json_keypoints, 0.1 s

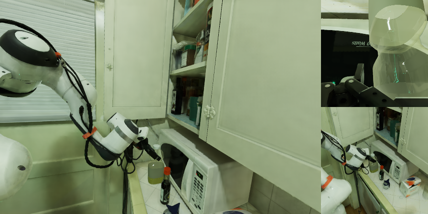R 627 140 151, 68 -27 -68, 36 93 0, 88. Camera 134 -337 525, 71 69 -12, 70 -71 7
{"arm": {"points": [545.3, 171.9, 233.3, 607.1, 89.5, 151.5, 646.4, 190.0, 151.1]}}

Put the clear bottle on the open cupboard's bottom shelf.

{"arm": {"points": [545.3, 171.8, 233.4, 607.9, 91.1, 151.7, 645.7, 188.1, 151.1]}}
